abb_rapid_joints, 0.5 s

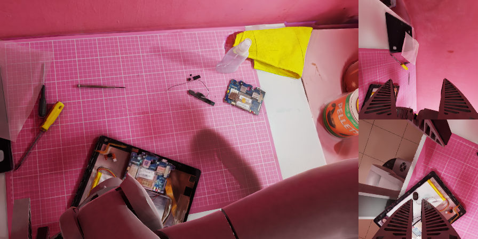R joints 5 3 -99 -98 32 -77 54, 353 131 57, 2 -1 -100, 92 38 1, 20. L joints 154 -17 -13 -164 -98 21 25, 360 254 180, 93 -2 -36, 36 -1 93, 119. Camera 370 124 739, 21 -21 -96, -16 -97 18
T_ROB_R: MoveAbsJ [5.0,3.0,-98.7,-98.4,32.2,-77.0,54.3], vmax, fine, tool0;
T_ROB_R: g_MoveTo 20.2;
T_ROB_L: MoveAbsJ [154.3,-17.4,-13.3,-164.4,-98.1,21.4,24.9], vmax, fine, tool0;
T_ROB_L: g_MoveTo 119.1;

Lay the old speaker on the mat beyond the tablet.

T_ROB_R: MoveAbsJ [5.0,3.2,-100.0,-97.6,39.2,-75.6,47.4], vmax, fine, tool0;
T_ROB_R: g_MoveTo 20.3;
